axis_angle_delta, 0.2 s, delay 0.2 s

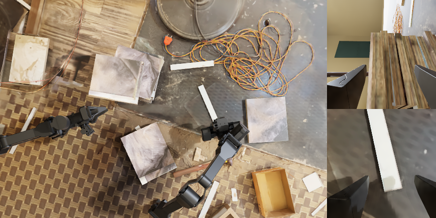R 494 -271 43, 33 38 -87, 77 -64 1, 56. L 218 171 187, 85 -52 -6, -7 1 -100, 59. Camera 320 -73 1537, 4 3 -100, 63 -78 0

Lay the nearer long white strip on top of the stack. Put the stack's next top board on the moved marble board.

right gripper: 5.6
left position: 1.1 2.2 1.6; rotation: -0.13 -0.57 0.81 7.5; gripper: 5.9
